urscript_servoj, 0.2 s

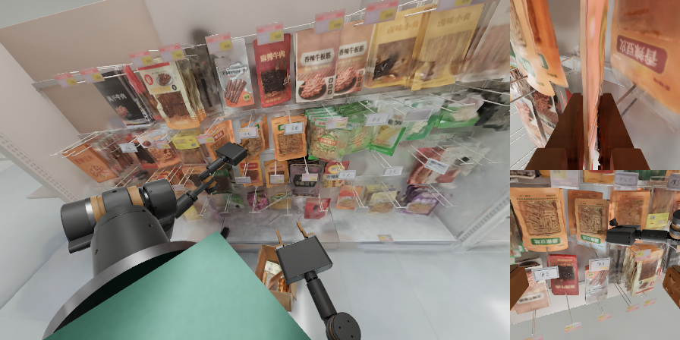R joints 111 -126 43 59 76 -9 -92, 378 271 800, 45 89 5, -89 45 -1, 72. L joints -83 -62 71 -103 32 -7 117, 572 706 912, 99 6 9, -7 100 1, 5. Base. Head 49 43. Camera 126 40 1356, 45 64 -62, 73 -66 -16
servoj([1.9303, -2.1963, 0.7577, 1.0296, 1.3293, -0.1602, -1.6143]) # right
rq_move(1) # right
servoj([-1.4482, -1.0771, 1.2347, -1.7913, 0.5545, -0.1297, 2.0359]) # left
rq_move(237) # left
set_base([0.000, 0.000, 0.0000])
set_head([0.8516, 0.7516])

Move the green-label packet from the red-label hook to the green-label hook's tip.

servoj([-1.4482, -1.0771, 1.2348, -1.7912, 0.5544, -0.1297, 2.0345]) # left
rq_move(252) # left
set_base([0.000, 0.000, 0.0005])
set_head([0.8494, 0.7517])
